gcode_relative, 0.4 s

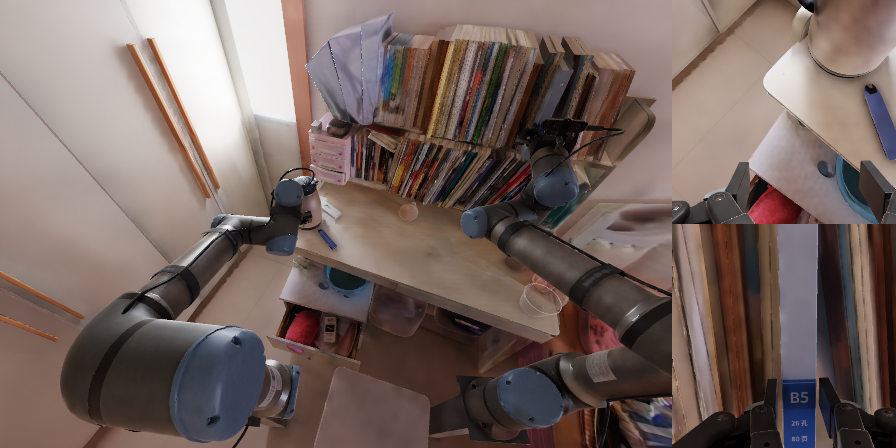R 617 -494 567, 94 -35 -1, -34 -93 12, 31. L 492 271 224, 39 16 -91, 39 -92 0, 76. Camera -122 73 941, 67 4 -75, 5 -100 0

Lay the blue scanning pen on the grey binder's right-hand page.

T1 G91 G1 X30.4 Y-11.3 Z-1.5 A0.0 B0.0 C0.0 S37.8
T2 G91 G1 X48.4 Y-68.9 Z-75.7 A-0.6 B1.2 C7.9 S68.4
